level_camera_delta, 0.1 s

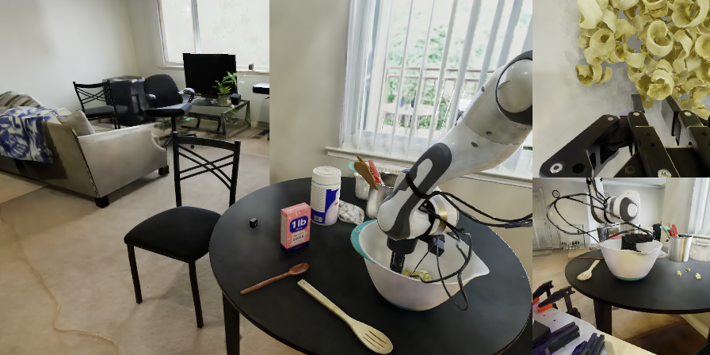R 372 675 752, 0 100 -1, -40 -1 -92, 24. Camera 701, 0 42 91, 100 0 0

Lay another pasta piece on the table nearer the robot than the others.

R503506502501498500501
